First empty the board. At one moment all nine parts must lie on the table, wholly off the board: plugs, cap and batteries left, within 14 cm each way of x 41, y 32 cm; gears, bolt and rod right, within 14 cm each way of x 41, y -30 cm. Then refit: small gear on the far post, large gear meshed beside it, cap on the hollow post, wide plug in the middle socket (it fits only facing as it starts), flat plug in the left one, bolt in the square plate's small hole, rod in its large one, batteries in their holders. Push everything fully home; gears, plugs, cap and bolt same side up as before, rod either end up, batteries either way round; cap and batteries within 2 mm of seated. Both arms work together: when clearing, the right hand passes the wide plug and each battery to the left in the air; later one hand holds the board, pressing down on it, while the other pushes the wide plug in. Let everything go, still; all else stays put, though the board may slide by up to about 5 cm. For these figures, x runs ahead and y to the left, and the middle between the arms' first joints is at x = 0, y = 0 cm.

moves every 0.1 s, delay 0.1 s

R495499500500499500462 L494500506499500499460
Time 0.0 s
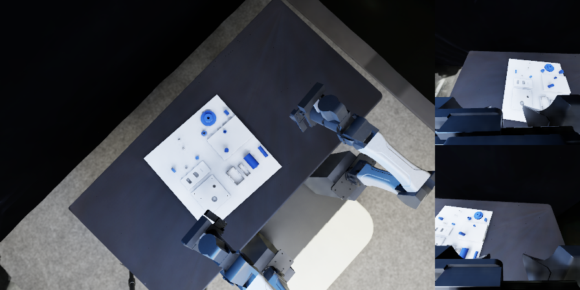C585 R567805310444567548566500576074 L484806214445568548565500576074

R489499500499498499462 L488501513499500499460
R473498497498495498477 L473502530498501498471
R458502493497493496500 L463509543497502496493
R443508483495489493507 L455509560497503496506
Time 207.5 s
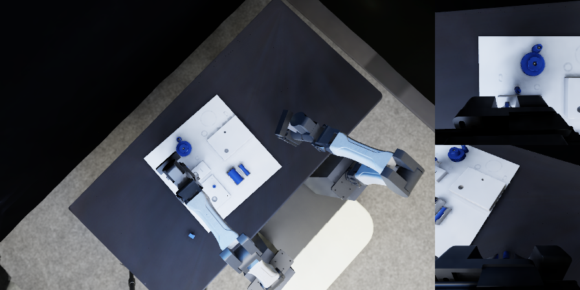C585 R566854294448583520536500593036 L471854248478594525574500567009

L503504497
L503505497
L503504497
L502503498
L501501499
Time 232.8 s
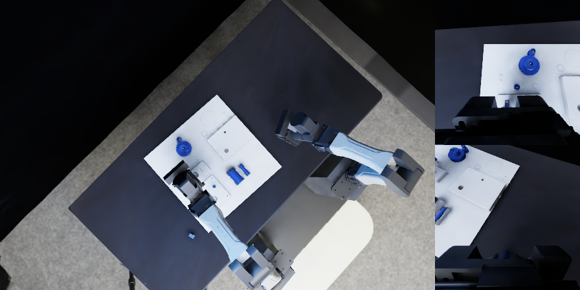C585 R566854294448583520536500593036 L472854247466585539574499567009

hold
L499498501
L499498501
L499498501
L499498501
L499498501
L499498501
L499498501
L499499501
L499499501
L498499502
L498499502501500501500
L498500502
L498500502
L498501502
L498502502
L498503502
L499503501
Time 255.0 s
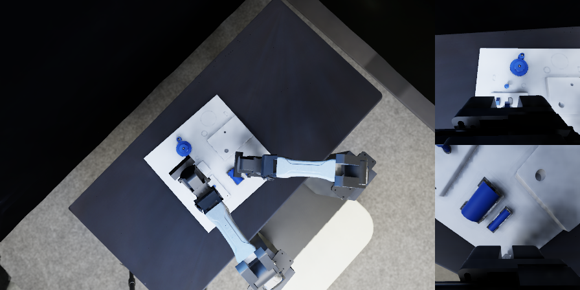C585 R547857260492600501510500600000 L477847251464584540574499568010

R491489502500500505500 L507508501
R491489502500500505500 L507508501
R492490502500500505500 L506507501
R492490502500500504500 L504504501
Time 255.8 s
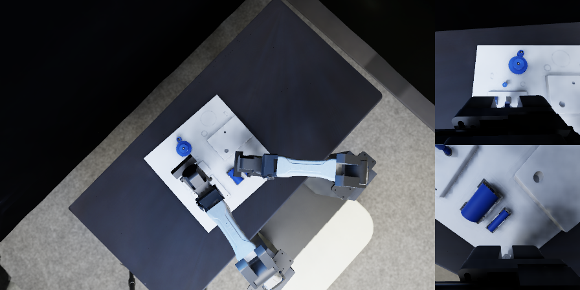C585 R546856261489599501509500600000 L479849252465585538574500568010

R497495500
hold
hold
hold
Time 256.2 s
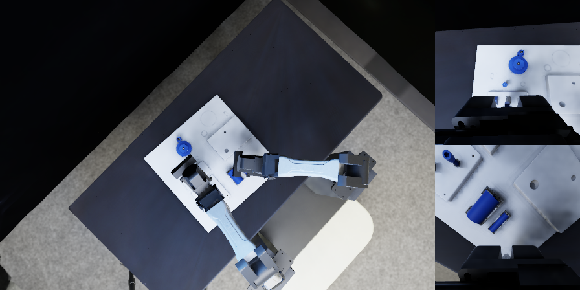C585 R545855261487599502509500600000 L479849252465585538574500567010

R501504500 L500500502
R501508500 L500500503
R501511500 L500501504
R503515500 L499501505
R506518499 L498500505
R510521499499500496500 L498499505
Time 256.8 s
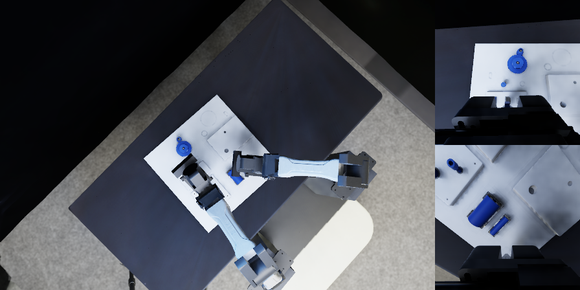C585 R542855261483599502509500600000 L480851252466586538574500567010

R513523499499500495500 L497498504
R514524499499500494500 L497498504
R514521498499500494500 L497498503
R513519498499500494500 L498497502
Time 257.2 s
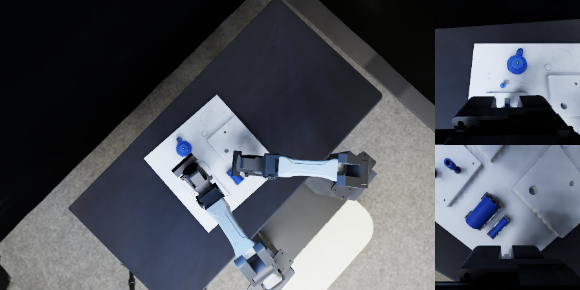C585 R543857261482598502510500600000 L479852253466586538574500567010

R513518498499500494500 L498497502
R512518498499500494500 L498497502
R513518498499500494500 L498497502
R512517498499500494500 L498497502
R511515498499500494500 L498497502
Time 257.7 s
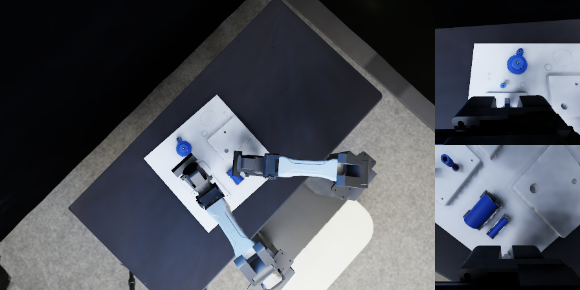C585 R544858261484599502510500600000 L479852253465586538574500567010

R507511499500500496500 L498497502
R507511499500500496500 L498497502
R507511499500500496500 L498497502
R507511499499500496500 L498497502
R507511499499500496500 L499497502
R507511499500500496500 L499498501
R507511499500500496500
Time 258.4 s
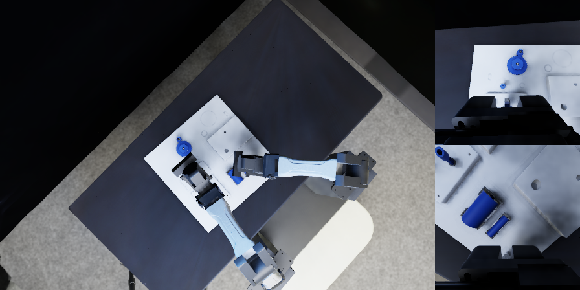C585 R544858261484599502510500600000 L479851253465586538574500567010

R507511499500500496500
R507511499499500496500
R507511499499500496500
R507511499500500496500
R507511499500500496500
R507511499500500496500
R507511499499500496500
R507511499499500496500
R507511499500500496500
R507511499500500496500 L499501501
R507511499500500496500 L499501501
R507511499499500496500 L499502501
R507511499499500496500 L499504501
R507511499500500496500 L500505500
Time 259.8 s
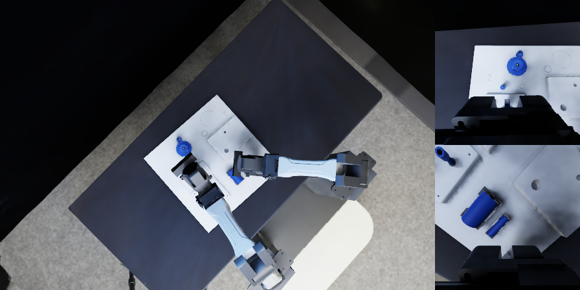C585 R544858261484599502510500600000 L479851254465585539574500567010

R507511499500500496500 L500506500
R507511499500500496500 L500506499
R507511499499500496500 L501507499
R507511499499500496500 L501507499
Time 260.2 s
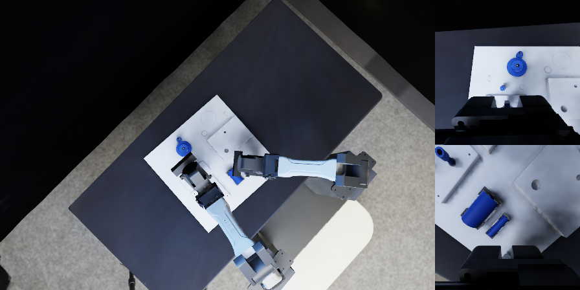C585 R544858261484599502510500600000 L478852254464585539574500567010

R507511499500500496500 L501507498
R507511499500500496500 L501506498
R507511499500500496500 L502506498
R507511499499500496500 L502506498
R507511499499500496500 L502505497
R507511499500500496500 L502505498
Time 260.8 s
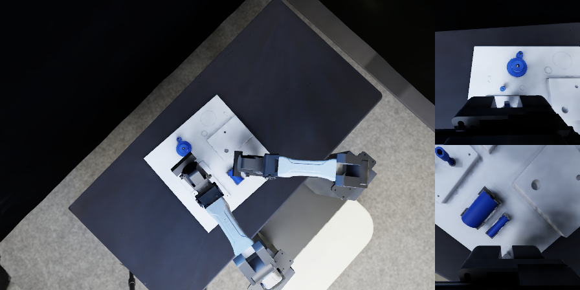C585 R544858261484599502510500600000 L478852254464585539574500567010

R507511499500500496500 L502504498
R507511499500500496500 L501504498
R507511499499500496500 L501504498
R507511499499500496500 L501504498
R507511499500500496500 L501504498
R507511499500500496500 L501504498
R507511499500500496500 L501504498
R507511499499500496500 L501504498
R507511499499500496500 L501503498
R507511499500500496500 L501503498
R507511499500500496500 L501503498
R507511499500500496500 L502503498
R507511499499500496500 L502502497499501499491
R507511499499500496500 L502502497
R507511499500500496500 L502503497
R507511499500500496500 L503503496498501498491
R507511499500500496500 L503504496
R507511499499500496500 L503504496
R507511499499500496500 L503504496
R507511499500500496500 L503504496
R507511499500500496500 L503504496
R507511499500500496500 L503504496
R507511499499500496500 L503504497
R507511499499500496500 L503504497
R507511499500500496500 L503504497
R507511499500500496500 L502503498
R507511499500500496500 L502503499
R507511499499500496500 L502503499
R507511499499500496500 L502503499
R507511499500500496500 L501503499
R507511499500500496500 L501503499
R507511499500500496500 L501502499
R507511499499500496500 L501502499
R507511499499500496500 L502502499
R507511499500500496500 L502502499
R507511499500500496500 L501503499
R507511499500500496500 L501500499
R507511499499500496500 L501498500
R507511499499500496500 L501497500500500500491
R507511499500500496500 L499494503
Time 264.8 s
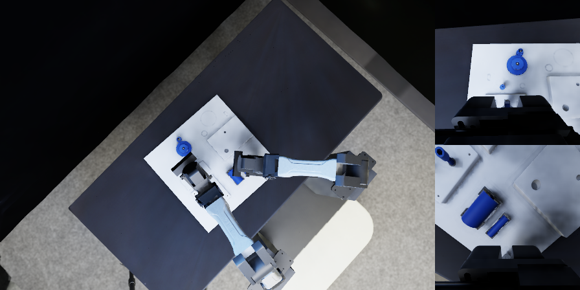C585 R544858261484599502510500600000 L479854253466586537575500567010

R507511499500500496500 L498489504503500502490
R507511499500500496500 L497488504503499502491
R507511499499500496500 L497489503503499502491
R507511499499500496500 L497489503503499502491
R507511499500500496500 L498489503503499502491
R507511499500500496500 L498489504503499502491
R507511499500500496500 L498489503503500502491
R507511499499500496500 L498490502503500502491
R507511499499500496500 L498490502
R507511499500500496500 L499490502
R507511499500500496500 L499490502
R507511499500500496500 L499491501
R507511499499500496500 L499492501
R507511499499500496500 L499493502
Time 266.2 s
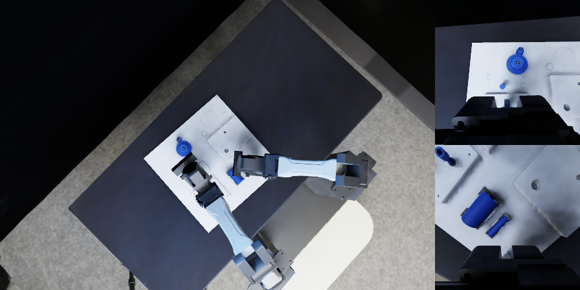C585 R544858261484599502510500600000 L479854253466586538575500567010

R507511499500500496500 L499494502
R507511499500500496500 L499495502
R507511499500500496500 L498496502
R507511499499500496500 L498497502
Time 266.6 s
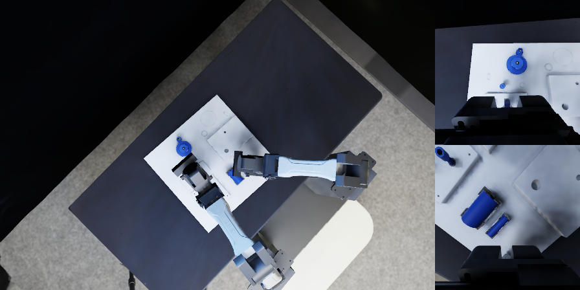C585 R544858261484599502510500600000 L479853253466586538575500567010

R507511499499500496500 L498498502
R507511499500500496500 L499498502
R507511499500500496500 L499498502
R507511499500500496500 L498498502
R507511499499500496500 L498498502
R507511499499500496500 L499498502
R507511499500500496500 L499498502
R507511499500500496500 L499498502
R507511499500500496500 L498498502
R507511499499500496500 L498499501
R507511499499500496500 L499501501500500500491
R507511499500500496500 L499502501
R507511499500500496500 L499503501
R507511499500500496500 L500504501499499500491
R507511499499500496500 L500505501
R507511499499500496500 L499506501
R507511499500500496500 L498507500
R507511499500500496500 L498508501
R507511499500500496500 L498509501
R507511499499500496500 L498510501
R507511499499500496500 L498512501
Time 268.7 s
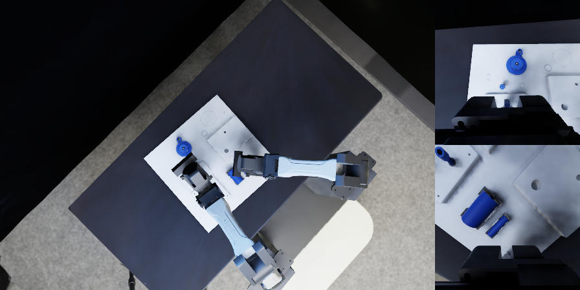C585 R544858261484599502510500600000 L479852253465585539575500567010

R507511499500500496500 L498513501
R507511499500500496500 L498514500
R507511499500500496500 L499515500497499498491
R507511499499500496500 L499515499497499498491
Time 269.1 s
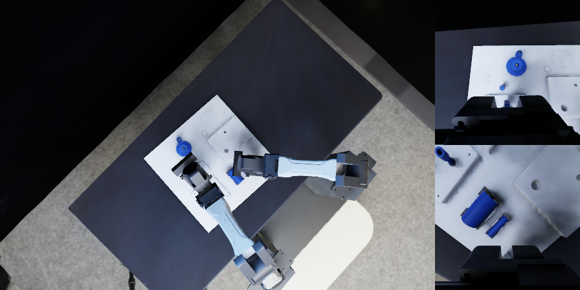C585 R544858261484599502510500600000 L479852254465585540575500567010

R507511499499500496500 L499515499497499498491
R507511499500500496500 L499515499497499498491
R507511499500500496500 L499515500497499498491
R507511499500500496500 L499513500
R507511499499500496500 L500512499
R507511499499500496500 L501513498
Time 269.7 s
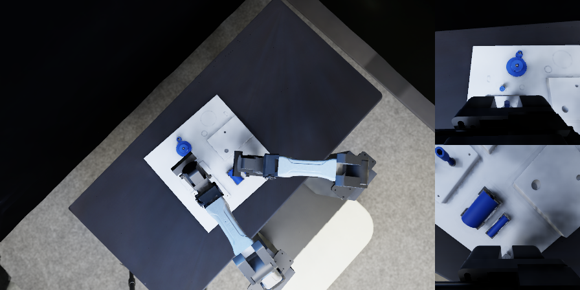C585 R544858261484599502510500600000 L478852254465585539575500567010

R507511499500500496500 L501512498
R507511499500500496500 L501512498
R507511499500500496500 L501512498
R507511499499500496500 L501512498
R507511499499500496500 L502512498
R507511499500500496500 L502513497
R507511499500500496500 L502512497
R507511499500500496500 L502509497498500499491
R507511499499500496500 L502506498499500499491
R507511499499500496500 L502504497
R507511499500500496500 L502501497
R507511499500500496500 L503500496
R507511499500500496500 L503499496
R507511499499500496500 L503499495
R507511499499500496500 L504499495
R507511499500500496500 L504500495
R507511499500500496500 L504500495
R507511499500500496500 L504500495
R507511499499500496500 L504500495
R507511499499500496500 L504500495
R507511499500500496500 L503500495
R507511499500500496500 L503500495
R507511499500500496500 L503500495
R507511499499500496500 L504500496
R507511499499500496500 L503500496
R507511499500500496500 L502499497
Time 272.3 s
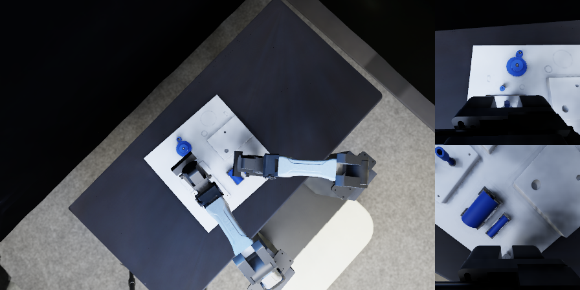C585 R544858261484599502510500600000 L479853254465586539575500567010

R507511499500500496500
R507511499500500496500
R507511499499500496500 L499497502
R507511499499500496500 L499497502
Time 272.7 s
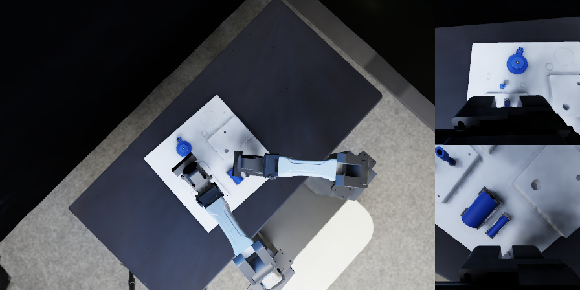C585 R544858261484599502510500600000 L479853253466586538575500567010

R507511499500500496500 L499497502
R507511499500500496500 L499497502
R507511499500500496500 L499497502
R507511499499500496500 L499497502
R507511499499500496500 L499497502
R507511499500500496500 L499499501
R507511499500500496500 L500501500500500500491
R507511499500500496500 L500503500
R507511499499500496500 L500504500
R507511499499500496500 L500505499499500499491
R507511499500500496500 L501507499
R507511499500500496500 L501507500
R507511499500500496500 L501508499
R507511499499500496500 L501509500
R507511499499500496500 L500509500
R507511499500500496500 L500510501
R507511499500500496500 L500510501
R507511499500500496500 L500511501
R507511499499500496500 L499511502
R507511499499500496500 L499511501
R507511499500500496500 L499511502
R507511499500500496500 L499511502
R507511499500500496500 L500511502
R507511499499500496500 L500510502
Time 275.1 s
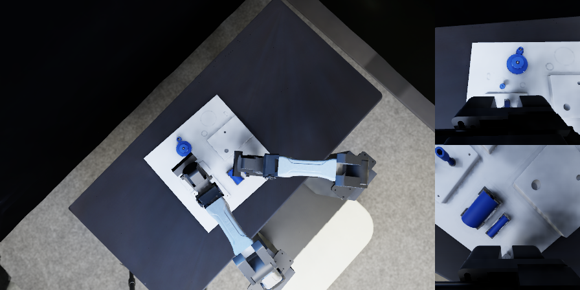C585 R544858261484599502510500600000 L479854253466586538575500567010

R507511499499500496500 L500508501
R507511499500500496500 L500506500
R507511499500500496500 L500506500
R507511499500500496500 L500505500
R507511499499500496500 L500505500
R507511499499500496500 L500505500
R507511499500500496500 L500505500
R507511499500500496500 L500505500
R507511499500500496500 L500505501
R507511499499500496500 L501505501
R507511499499500496500 L500505501
R507511499500500496500 L500506501
R507511499500500496500 L499507501
R507511499500500496500 L499507502
R507511499499500496500 L499508502
R507511499499500496500 L499508502500500500491
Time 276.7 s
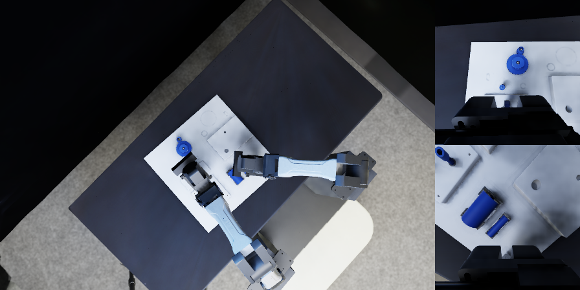C585 R544858261484599502510500600000 L479855253466586538574500567010

R507511499500500496500 L499508502
R507511499500500496500 L499508502
R507511499500500496500 L499508502
R507511499499500496500 L499508502
R507511499499500496500 L499508502
R507511499500500496500 L498508501
R507511499500500496500 L498508501
R507511499500500496500 L499508502
R507511499499500496500 L499508502
R507511499499500496500 L499508502
R507511499500500496500 L499508501
R507511499500500496500 L499508501
R507511499499500496500 L498508501
R507511499499500496500 L499508502
R507511499500500496500 L498508503
R507511499500500496500 L497508504
R507511499500500496500 L496507505501500501491
R507511499499500496500 L496507506
R507511499499500496500 L496507505
R507511499500500496500 L496507505
R507511499500500496500 L496507505
R507511499500500496500 L496507505
R507511499499500496500 L496507505
R507511499499500496500 L496507505
R507511499500500496500 L496507505
R507511499500500496500 L496507505
R507511499500500496500 L496507505
R507511499499500496500 L496507505
R507511499499500496500 L495507505
R507511499500500496500 L496507505
R507511499500500496500 L496507505
R507511499500500496500 L497507504500500500507
R507511499499500496500 L498508502
R507511499499500496500 L498508502499500500509
R507511499500500496500 L499508501
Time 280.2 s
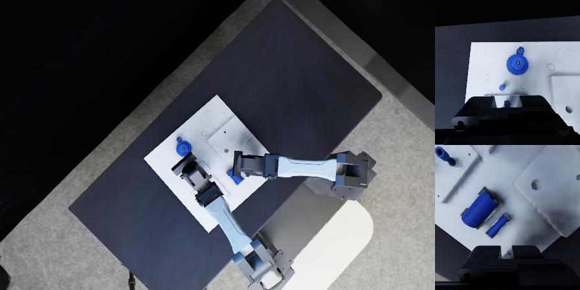C585 R544858261484599502510500600000 L479855254466586538575500567010

R507511499500500496500 L499508501
R507511499500500496500 L499505500
R507511499499500496500 L499503499
R507511499499500496500 L500503499
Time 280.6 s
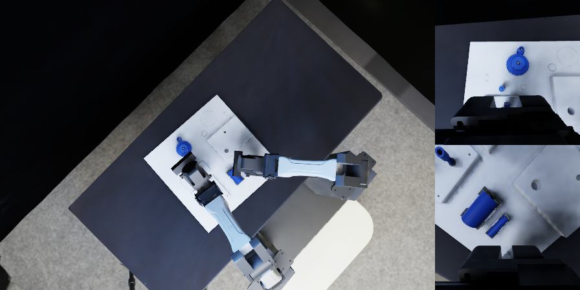C585 R544858261484599502510500600000 L478856254466586538575500567011

R507511499500500496500 L500502499499500500514
R507511499500500496500 L499501499
R507511499500500496500 L500497500500500500496
R507511499499500496500 L503494504502501500488
R507511499499500496500 L500490503502501501506
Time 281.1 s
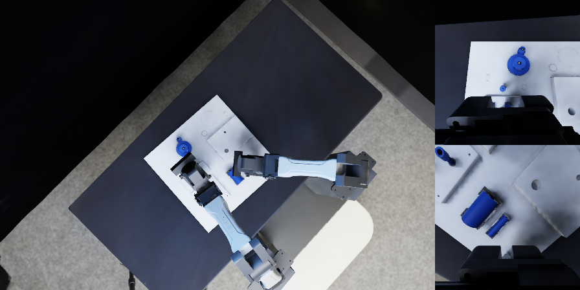C585 R544858261484599502510500600000 L478856254466586538574499567011

R507511499500500496500 L498486501502500502509
R507511499500500496500 L499481503503500503508
R507511499500500496500 L499477504504501503500
R507511499499500496500 L498473504505500504500
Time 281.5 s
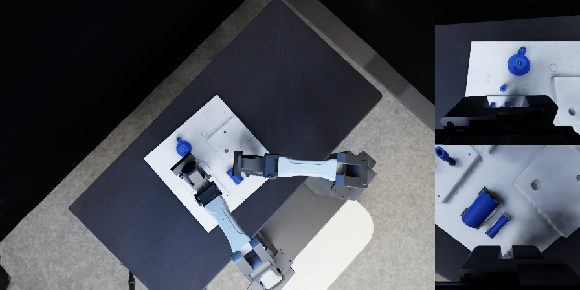C585 R544858261484599502510500600000 L478856254466586537574500567024

R507511499499500496500 L498469505506500504500
R507511499500500496500 L498469504506501504500
R507511499500500496500 L498469504506501504500
R507511499500500496500 L498470504506501504500
R507511499499500496500 L498470504505500505500
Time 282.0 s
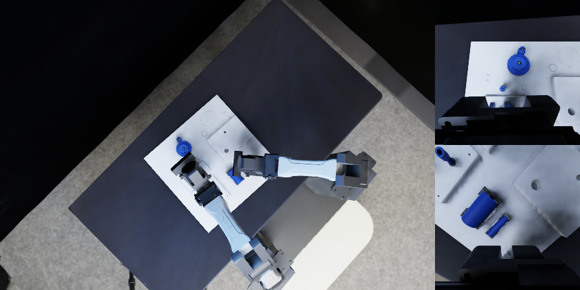C585 R544858261484599502510500600000 L478856254466586538574500567024

R507511499499500496500 L498470504505500505500
R507511499500500496500 L498471503505500504500
R507511499500500496500 L499478503504500503500
R507511499500500496500 L499488502
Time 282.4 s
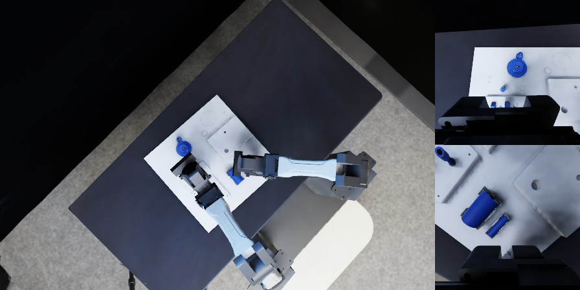C585 R544858261484599502510500600000 L478849255463583541574499567024

R507511499499500496500 L500497501
R507511499499500496500
R507511499500500496500
R507511499500500496500
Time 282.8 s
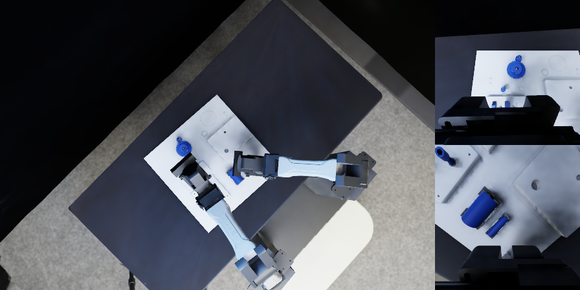C585 R544858261484599502510500600000 L478849255463583542574499567024

R507511499500500496500
R502503499500500498500 L497490505502500502500
R497494500500500500500 L495479508504500503500
R493479500500500502500 L491456513506500505500
R488463501500500504500 L487434518509500507500
R479443502501500509500 L489425512508500506500
R474427502501500512500 L494427503506500505500
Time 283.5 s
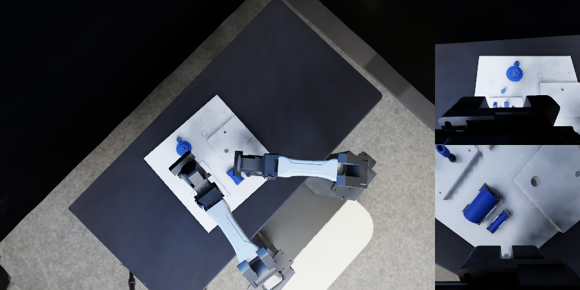C585 R545853261488599502510500600000 L476835257462581544574499567024

R484420502501500512500 L503452480501501501515
R493419503501501511500 L508476462496501498515
R519437506501502507540 L505493444495503497506
R539454510500504505540 L497504431496503497500
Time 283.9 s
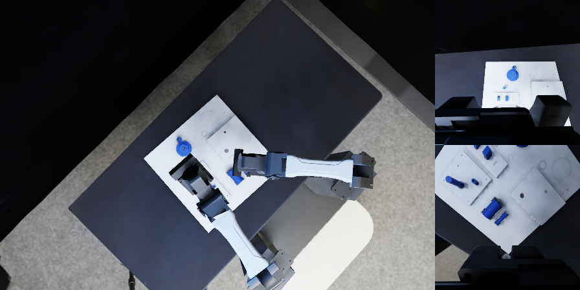C585 R545832262483599502510500599008 L480822249463582544575499566040

R550473520501507509532 L486508423497504498500
R553487529502509514510 L480506423499506500500
R541493537504510519500 L480505431500508501500
R532493540505509522500 L482505438500510501500
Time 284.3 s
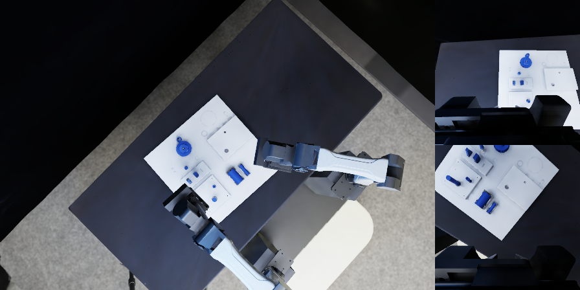C585 R561827272471595508523499597041 L474822223464583542574499567040

R522494533504506519500 L488507453500510501500
R519495524503503514500 L493509464500509500500
R510500510501500508500 L499512479500508499500
R505504501500498504500 L502514489500506499500
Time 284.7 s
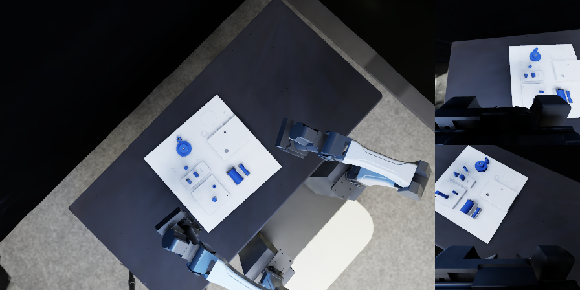C585 R567826283456588516532499595040 L469822211465582545578499563040

R501503496500497502500 L503513494500504499500
R501500497 L501510495
R500496498 L499506495
R500495498 L499505494
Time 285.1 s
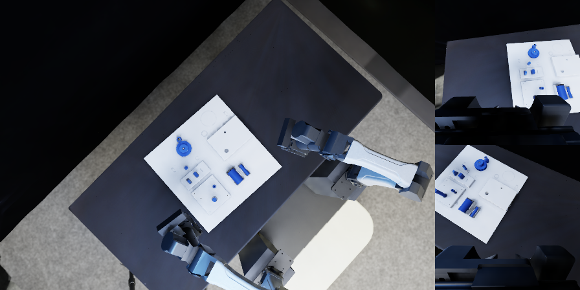C585 R568828283456588515530499595040 L470824211467582546580498560040

R500495497 L499505494
R500495497 L499505495
R500496498 L500503497
R500498498
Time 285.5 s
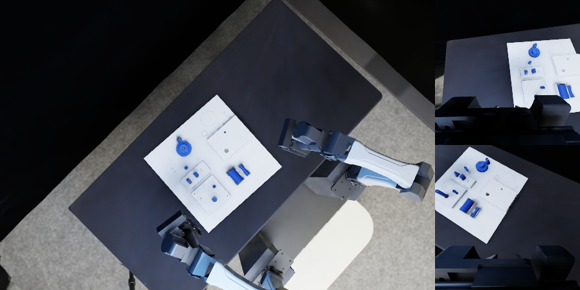C585 R567827282454587515530499595040 L470825209467582547580498560040

hold
hold
hold
hold
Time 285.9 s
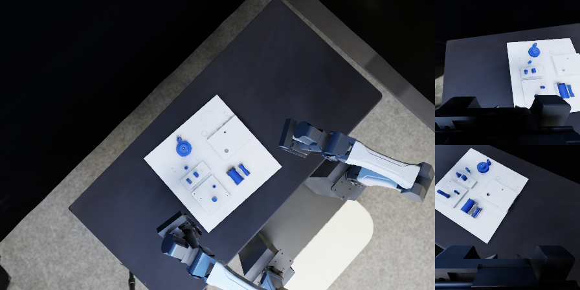C585 R568827282454587515530500596040 L470825209467582547580498560040

hold
hold
hold
hold
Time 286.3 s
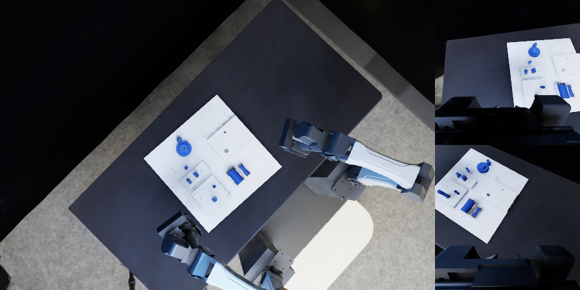C585 R568827282454587515530500596040 L470825209467582547580498560040

hold
hold
hold
hold
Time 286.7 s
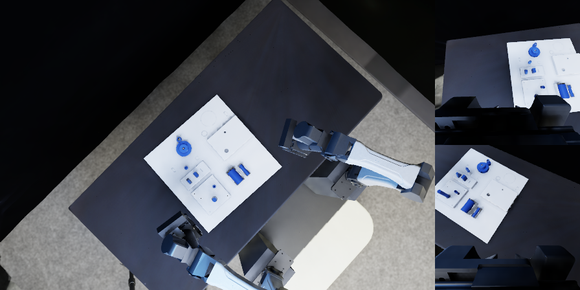C585 R568827282454587515530500596040 L470825209467582547580498560040

hold
hold
hold
hold
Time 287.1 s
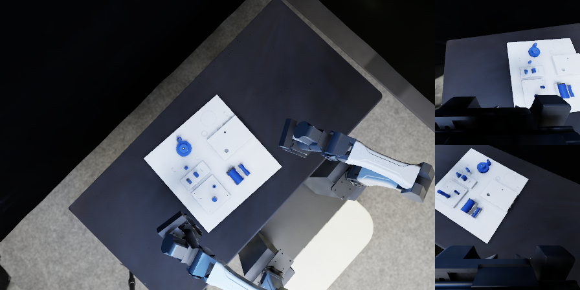C585 R568827282454587515530500596040 L470825209467582547580498560040

done
